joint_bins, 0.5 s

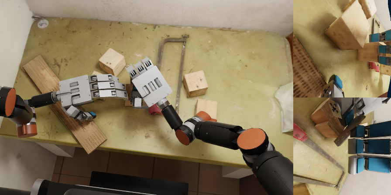R joints -45 104 143 32 -76 -69 -30, 517 47 114, 39 17 -91, -91 -10 -41, 0, tips -97 -75 129, -81 -84 113, -51 -89 94, -26 -104 88. L joints -5 90 100 -90 -109 -108 -3, 421 178 55, 13 -24 -96, 73 -63 25, 116, tips -102 47 144, -148 192 135, -118 207 134, -70 192 140. Camera 62 -55 1167, 35 4 -93, 12 -99 0

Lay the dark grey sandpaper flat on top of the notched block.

124 129 127 131 130 127 122 0 128 128 128 128 128 128 128 128 128 128 128 128 128 128 128 128 128 128 128 201 128 128 128 128 128 128 128 128 128 128 128 128
